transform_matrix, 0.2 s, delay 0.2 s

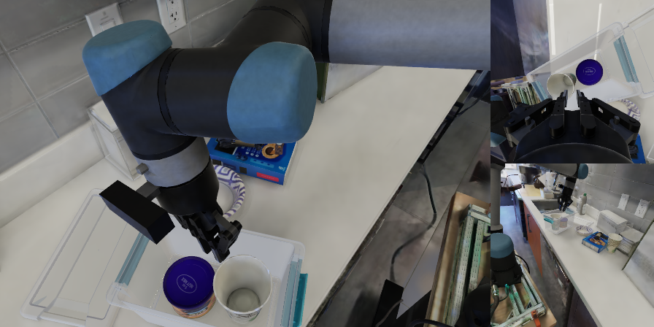R 407 357 173, -26 -3 -97, 96 12 -26, 21. Camera 223 471 607, 46 -44 -77, -69 -72 0
matrix: -0.127 0.959 -0.255 0.407 0.992 0.122 -0.034 0.357 -0.001 -0.257 -0.966 0.173; gripper: 0.021

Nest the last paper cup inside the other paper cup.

matrix: -0.127 0.960 -0.249 0.408 0.992 0.123 -0.032 0.356 0.000 -0.251 -0.968 0.182
